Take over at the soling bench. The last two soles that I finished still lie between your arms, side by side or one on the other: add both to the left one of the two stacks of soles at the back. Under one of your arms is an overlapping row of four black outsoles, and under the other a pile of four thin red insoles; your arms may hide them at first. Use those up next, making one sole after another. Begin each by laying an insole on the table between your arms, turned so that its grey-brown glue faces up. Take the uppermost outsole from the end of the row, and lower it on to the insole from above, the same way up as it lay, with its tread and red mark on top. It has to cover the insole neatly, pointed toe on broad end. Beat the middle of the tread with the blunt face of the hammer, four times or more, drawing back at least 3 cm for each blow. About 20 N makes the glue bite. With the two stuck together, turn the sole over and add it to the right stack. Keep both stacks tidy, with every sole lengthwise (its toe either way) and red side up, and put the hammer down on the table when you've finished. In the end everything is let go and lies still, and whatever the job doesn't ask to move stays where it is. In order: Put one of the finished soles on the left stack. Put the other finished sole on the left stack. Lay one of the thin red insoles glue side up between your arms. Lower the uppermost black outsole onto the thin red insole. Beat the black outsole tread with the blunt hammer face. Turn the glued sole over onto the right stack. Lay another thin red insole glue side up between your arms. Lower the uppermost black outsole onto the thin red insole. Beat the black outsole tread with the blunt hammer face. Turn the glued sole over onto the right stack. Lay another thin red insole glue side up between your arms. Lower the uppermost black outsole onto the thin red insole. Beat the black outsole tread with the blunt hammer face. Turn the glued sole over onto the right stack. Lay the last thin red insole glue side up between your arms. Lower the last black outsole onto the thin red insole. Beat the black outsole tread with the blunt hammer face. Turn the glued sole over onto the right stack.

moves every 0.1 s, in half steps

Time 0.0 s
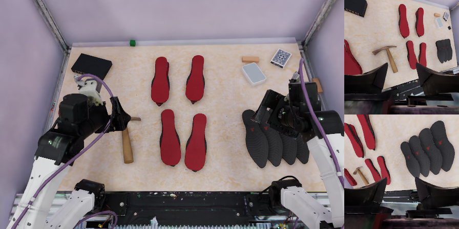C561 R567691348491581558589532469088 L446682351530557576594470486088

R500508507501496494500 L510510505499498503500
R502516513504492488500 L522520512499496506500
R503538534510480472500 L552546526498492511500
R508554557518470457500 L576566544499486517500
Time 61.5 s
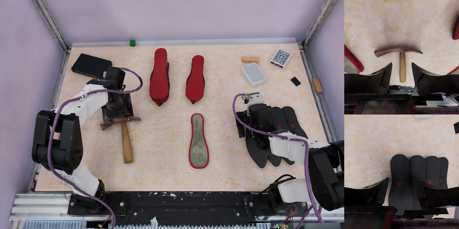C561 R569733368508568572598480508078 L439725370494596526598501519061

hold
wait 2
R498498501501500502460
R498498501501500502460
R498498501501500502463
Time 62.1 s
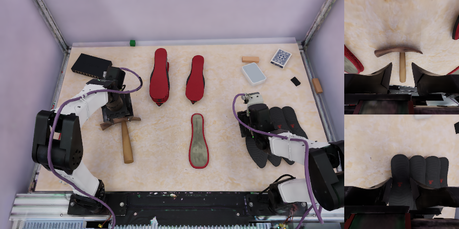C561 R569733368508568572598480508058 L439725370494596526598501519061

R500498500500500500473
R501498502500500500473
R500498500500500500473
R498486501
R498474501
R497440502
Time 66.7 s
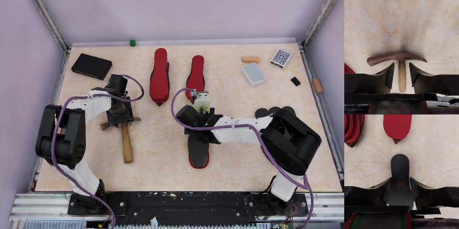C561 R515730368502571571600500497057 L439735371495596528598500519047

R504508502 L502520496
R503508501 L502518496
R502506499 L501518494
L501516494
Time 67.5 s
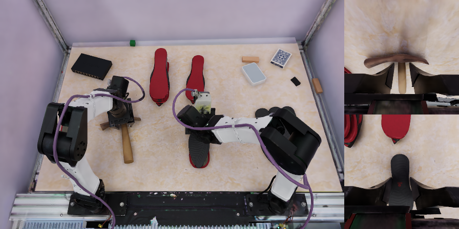C561 R516731368502571571600500497057 L440738370494596526598501518047

hold
R499500498498500501530 L500500500500500500460
R500500500498500501530 L500498500500500500460
R500498500498500501527 L500500500500500500467
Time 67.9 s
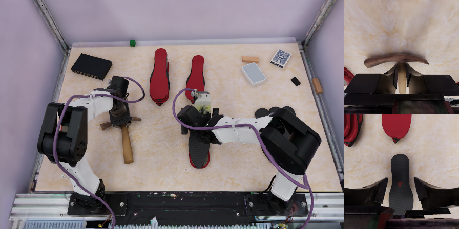C561 R516732368502571570600500497084 L440738370494596526598501519022

L500500500500500500480
L500498500500500500480
L500498500500500500480
hold
R500488500 L500486500
R500478500 L500474500
R502448499 L500440500
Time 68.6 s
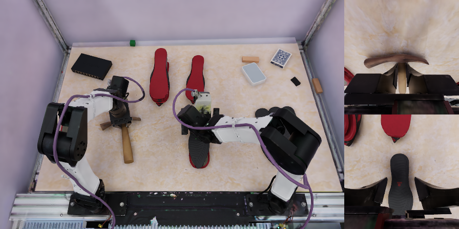C561 R516732368502572569600500497086 L440738370494596526598501519022

R500420500 L500406500
R521406491 L501370504
R543406482 L503338519511500498490
R588438459 L507326522514500496490
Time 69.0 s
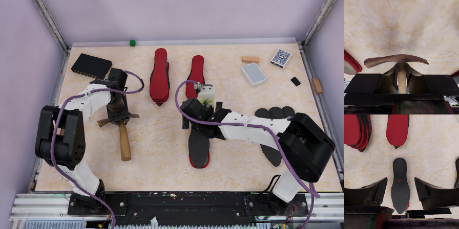C561 R517720368500571571600503497086 L439729369494597522598502519022

R622470442496498493500 L507332510511500495490
R652502425492496488500 L527356490508504483490
R657512419492494488500 L546374475508508471490
R647512426493492490500 L581394464511512450490
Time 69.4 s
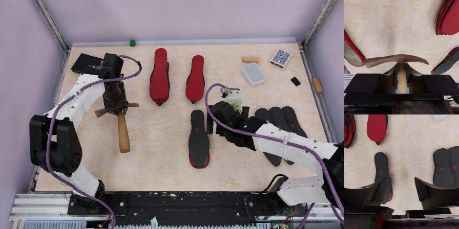C561 R540715359502570571600503495086 L443710370501597525598495517022

R637510428495492492500 L609402462516516432490
R602512443493490493500 L631406467521518419490
R572518453490488492500 L644416464522520412490
R535524465489488490500 L649422465522522409490
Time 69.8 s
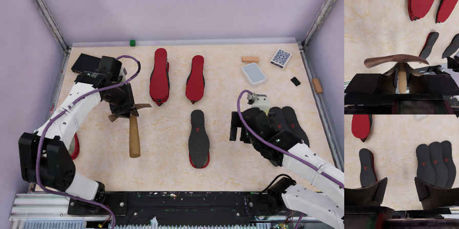C561 R557713352502569572600503495086 L458703362532591527593465511022

R514526474487488492500 L656418472523522404490
R502524482491490494500 L661408479528522400490
R500520486492494495500 L664396484532522396490
R502518489495496496500 L665384486534524392490
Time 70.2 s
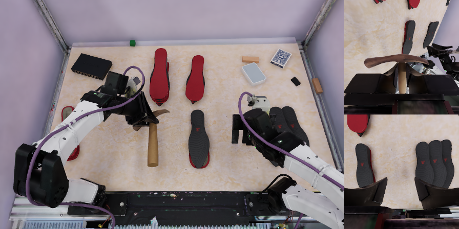C561 R557714351501571571600501498086 L477702355563573527575434504022

R502516489495496496500 L663372487535524389490
R502514492 L660360486538526387490
R501508494 L658348486542526385490
R499504498 L656340482543526383490
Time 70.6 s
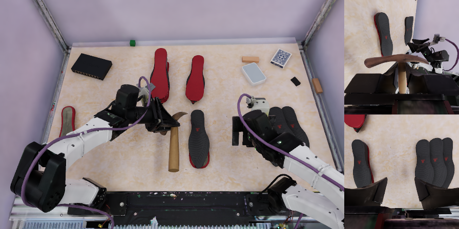C561 R558716350501572569600499499086 L496699351586545526547412498022

L657342477544526381490
L636352471542526392490
L619356466542524399490
L588356467540520412490
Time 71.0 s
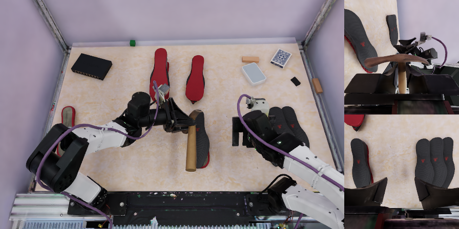C561 R558716349501573569600499500086 L512697350595521522523403494022

L559360473539516424490
L533366481536510438490
L512374492535504451490
L499386498533502459490
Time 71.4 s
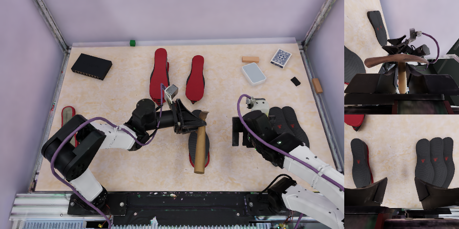C561 R558716349501573569600499500086 L518691348598504519506401490022

L497402499531502468490
L497414499527502473490
L497422499525502476490
L497426499524502478490
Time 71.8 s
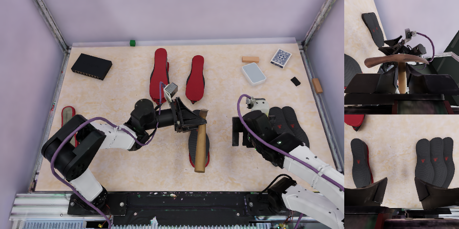C561 R558716349501573569600499500086 L518688347598499519502401487022

L499430498524500478490
L499436498521500481490
L500444500518500484490
L499456503514498489490
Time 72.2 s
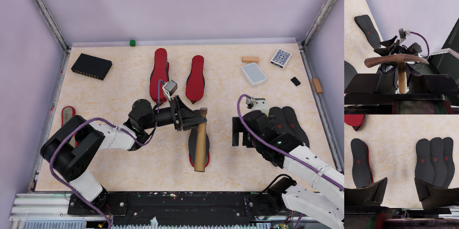C561 R558716349501573569600499500086 L518683347598492517496402481023

L501468504511498491490
L501484504507498496490
L501498504
L501506504
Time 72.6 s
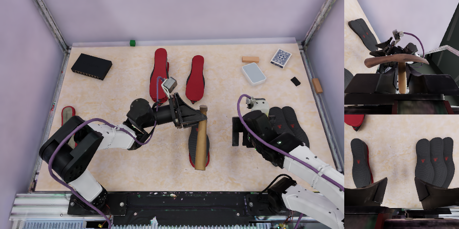C561 R558716349501573569600499500086 L518679347598488517492403477023

L502508503
L501506504
L502506503
L501508502
L501508502
L501508502
L501508502
L501506502
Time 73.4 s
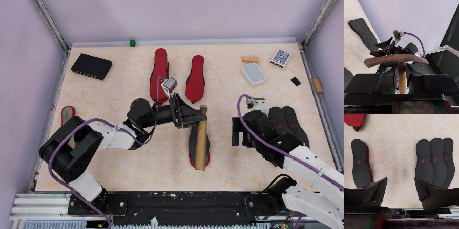C561 R558716350501572569600499500086 L518679347598488517492403477023

L501504502
hold
hold
hold
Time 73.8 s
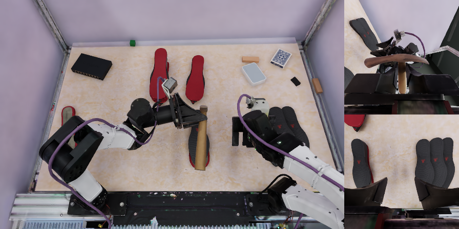C561 R558716350501572569600499500086 L518680347598489517493403478023

hold
L500512500
L499522498502500496490
L497548495505500492490
L495576492506498487490
L497686492487498516490
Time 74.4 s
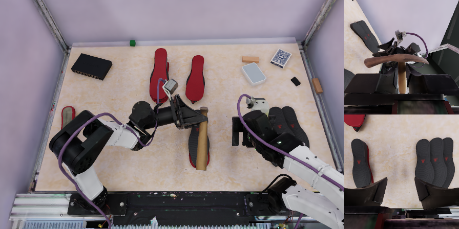C561 R558716350501572569600499500086 L519687348598487517491404475023

L497778492465498545490
L494714487472500537490
L491614482489500519490
L484432482516500485490
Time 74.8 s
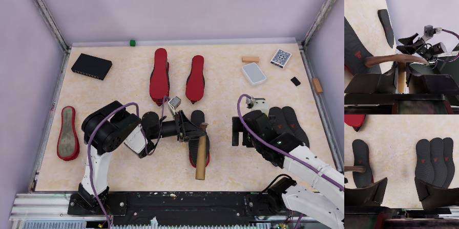C561 R558716350501572569600499500086 L520712348599501517504401486023

L481328481526498464490
L479328483525498462490
L481350479526500464490
L487540484497502502490
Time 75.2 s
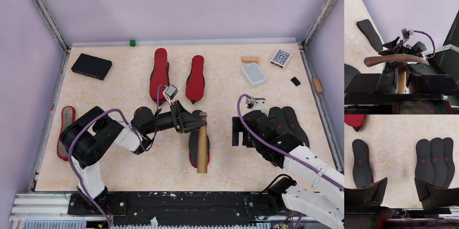C561 R558716350501572569600499500086 L519690348597486518491404474023

L497716492467502541490
L497716492465502542490
L493648485476502530490
L485432481512502485490
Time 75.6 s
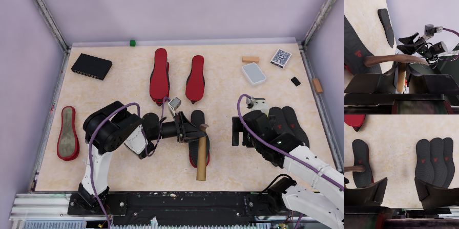C561 R558716350501572569600499500086 L520712347599501517504401486023

L482322483525500465490
L482322483525500462490
L481350479525500465490
L489546483495502503490
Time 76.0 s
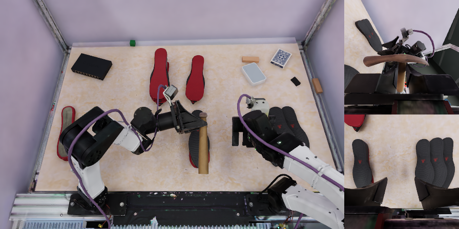C561 R558716350501572569600499500086 L519690347597485518490404474023

L499720491465502542490
L498718494465502542490
L493646485476502530490
L486430483512502485490
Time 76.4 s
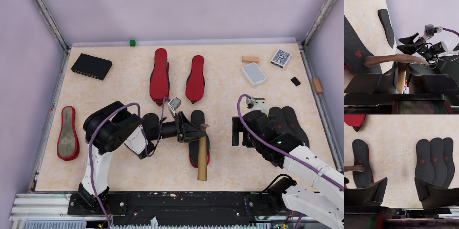C561 R558716350501572569600499500086 L520713348598501517504401485023

L481322481524500463490
L481322481524500463490
L480350480525502465490
L489544483496502505490
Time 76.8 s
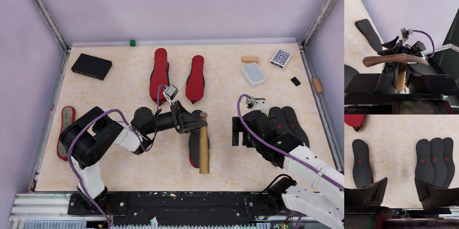C561 R558716350501572569600499500086 L519690347597486518491404474023

L497720492466502543490
L499720491463502543490
L493652485475502531490
L485440481510502486490
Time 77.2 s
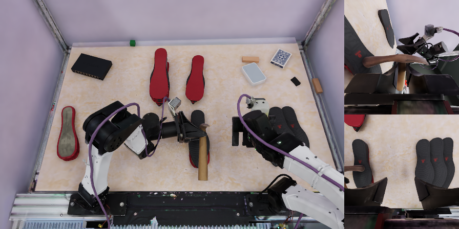C561 R558716350501572569600499500086 L520712348598501518504401485023

L481322481524500463490
L480322480524502463490
L480348477525502465490
L488542482495502503490
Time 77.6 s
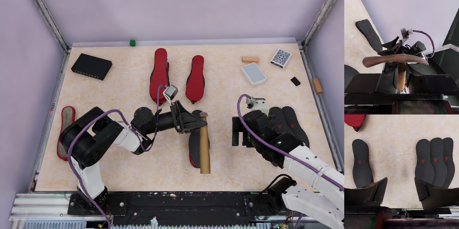C561 R558716350501572569600499500086 L519689347597485518490404473023

L499720491465502542490
L500722493463502543490
L493652485475504531490
L485434481512504485490
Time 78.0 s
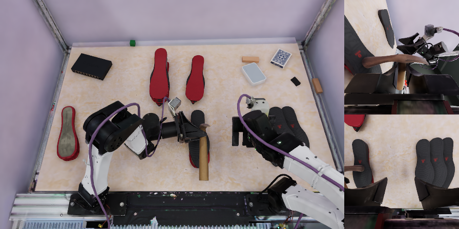C561 R558716350501572569600499500086 L520713348598501518504401485023

L481322481524502463490
L450310482523500466490
L423326484522500471490
L392422496504496507490
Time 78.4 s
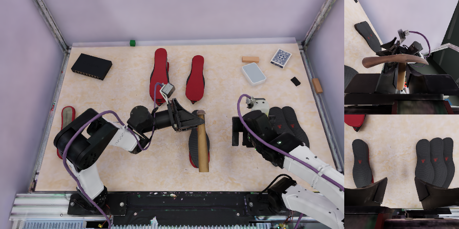C561 R558716350501572569600499500086 L515684348597482518489405470023

L381524511482492545490
L382592520463488574490
L384624520454488587490
R484500505 L387642516447488594490
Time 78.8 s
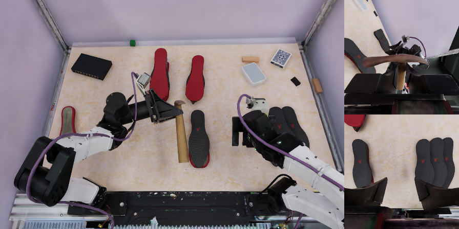C561 R558716350501572569600499500086 L499681354596499529508405470023

R469500511 L381644518446488600490
R425498527503502501500 L365632516447486601490
R388486544508506505500 L350620512451486604490
R356472565514510507500 L343614504452484605490
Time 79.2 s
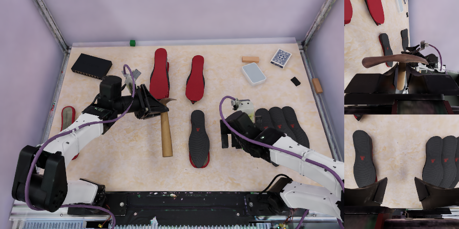C561 R547721350501577564600495505086 L483694364582543539551414489023

R344464575519514511500 L339614495449486605490
R346466579520516513500 L345622486444486601490
R351472575519516511500 L355626475441486596490
R391492559517516511500 L362618471442486590490
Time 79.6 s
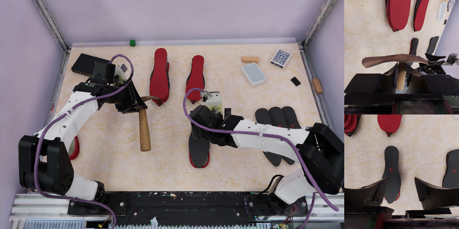C561 R522720360500574568600497503086 L462705371547580538584447508023

R426512544514514507500 L363600477447484587490
R469518525510512505500 L376590483455484574490
R486516519509510503500 L389590479459486565490
R489500517510508505500 L419594467465490545490
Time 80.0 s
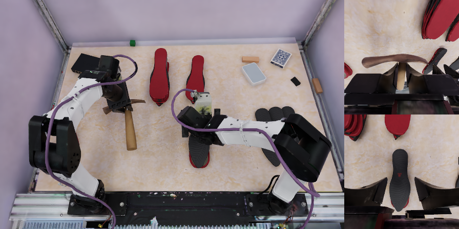C561 R516725363501572569600499500086 L446715375513594531596480520023

R494492513509506503500 L445596459467494531490
R499492510508506502500 L466580455473498517490
R503496505504504499500 L478574452475500509490
R505496504504504499500 L483564444473500506490
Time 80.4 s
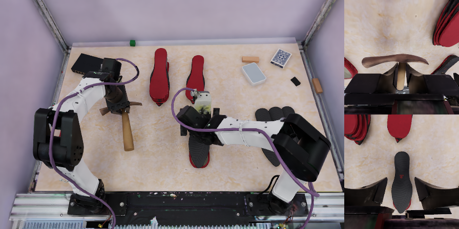C561 R515725364500571570600501499086 L443721377505595530597488522023

R507498503 L485556443473500506490
R506498501 L486550442472500504490
R506498501 L485548440472500504490
R504500499 L486548438472500504490
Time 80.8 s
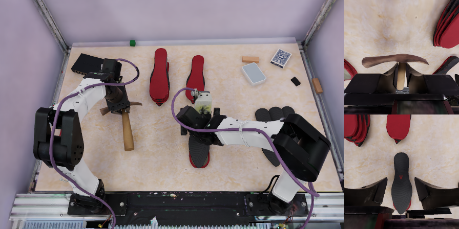C561 R515724364501570572600501497086 L443722377505595531597488522023

L486548438472500504490
L486542442472500504490
L491528456478500503490
L494510473487500502490
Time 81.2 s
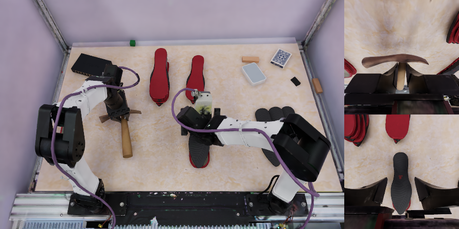C561 R516725364502570572600500497086 L441727372503598521597492524023

L498500482493500500490
L501498490
L501498494
L501496497
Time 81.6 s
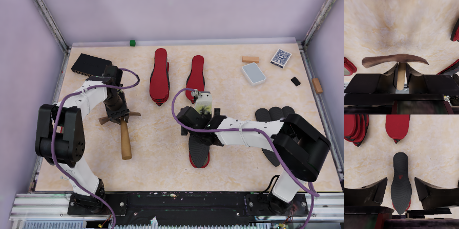C561 R516725364502570572600500497086 L441728370502598518597493524023

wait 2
L501496502
L501496502
L501496504
L501496504
L501498502
L501496502
L501498502
L501498502
L501498502
L501498502
R500514500 L499512503504500499490
R500528500 L499524503506498501490
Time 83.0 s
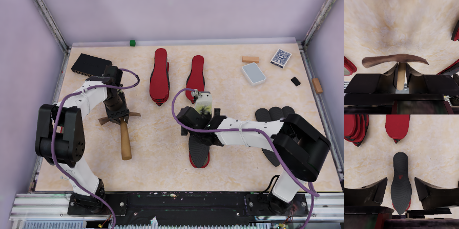C561 R516725364502570572600500497086 L441728369502598518597493524023

R500526500 L498524501
R497532502 L498526504507498500490
R495534503 L499524510507496500490
R497540502 L499524513510496501490
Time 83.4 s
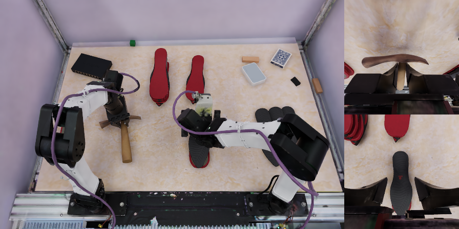C561 R516728364501569572600501497086 L440732368502598518597493524023

R498538501 L499522513508496502490
R497530502 L498520511507496500490
R498528504 L499520510506496501490
R497530502 L499522510506496501490
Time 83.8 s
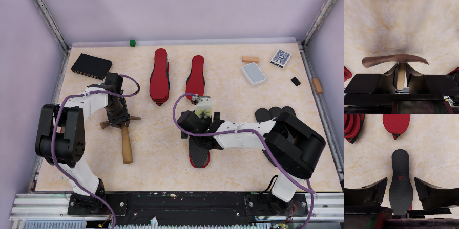C561 R516731364501569572600501497086 L440734369503598521597492524023

R498530501 L498520508506496501490
R499526503 L497520507504496502490
R499522503 L497518507
R501518502 L498514508
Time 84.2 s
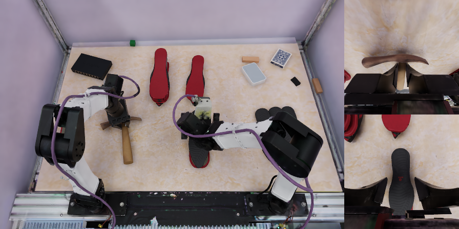C561 R515732364501569572600501497086 L440736369503598522597492523023

R500518500 L498512508
R502518499 L497512507
R503516501 L498512504
R503516501 L498512504
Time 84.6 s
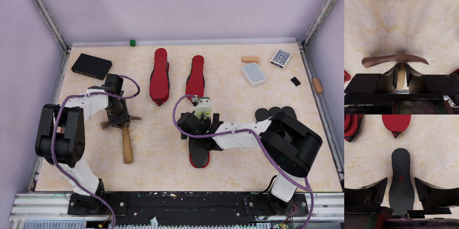C561 R515733364501569572600501497086 L440736369503597523597492524023

R502514499 L497512502
R502508499 L498512501
L499510498
L499506498
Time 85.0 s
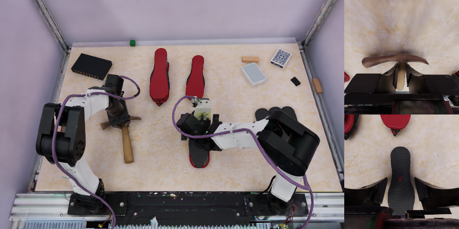C561 R516735364502570572600500497086 L440737370502597523596492525023

hold
hold
hold
R499500498500500500460 L502502499500500500530
R499500498500500500460 L502502499500500500530
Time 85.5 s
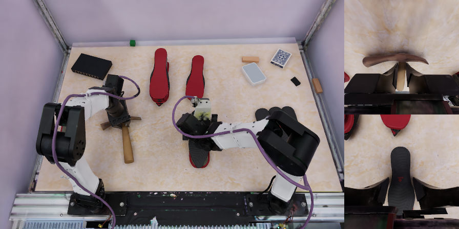C561 R516735364502570572600500497070 L440737370501597523596492525036

R500500500500500500460 L502500499499500498527
R500500500500502500467 L501502494
R500500500500502500467 L501502494
R500500500500500500467 L501502494
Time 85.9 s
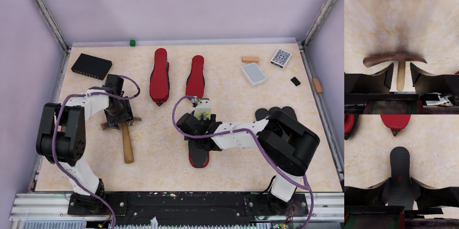C561 R516735364502570572600500497064 L440737370501597524596492526051

L501502494
R501488502 L501502494
R500476500 L499502496
R500440500 L499502496
R500406500 L499502496
R499376503503498498490 L499502496
R494354509510494501490
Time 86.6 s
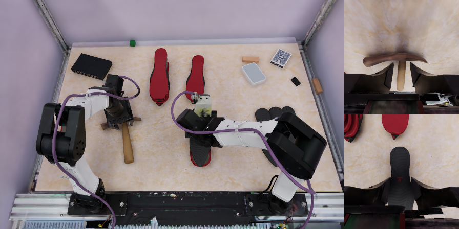C561 R516729363504571570600498497064 L440737370501597523596493526051

R494372506521482496490 L501490497
R503396501531472485490 L499478498
R508424497543460474490 L500448500
R510438501556452468490 L502416506
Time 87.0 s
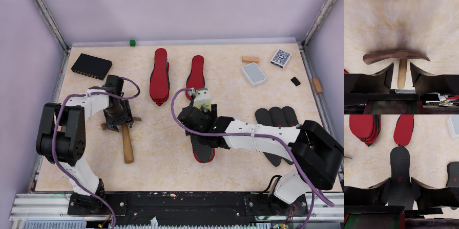C561 R516715362495563577599492513064 L440736367501598519596494526051

R505440511564448470490 L505386516508500497500
R494424520572446475490 L506366517511500495500
R482408528576444481490 L519374511510504482537
R475398528579444486490 L531390504506506470537
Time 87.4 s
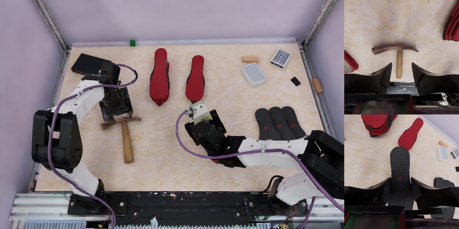C561 R519716361483549585589471534064 L441722371503597523596491525062

R473394525579440486490 L552412499505512449526
R467392519579438489490 L569424500507516434500
R467390515577434490490 L585424506511522421500
R469384515578434492490 L596420512515524414500
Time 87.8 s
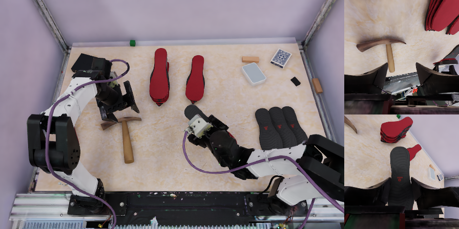C561 R518712361459528587568446550064 L449714369532593520590464524087

R470382512579434494490 L602416517520526410500
R468380506581430493490 L604414521523526407500
R466382499583428491490 L603416519523526407500
R467390493583426489490 L602422514520526406500
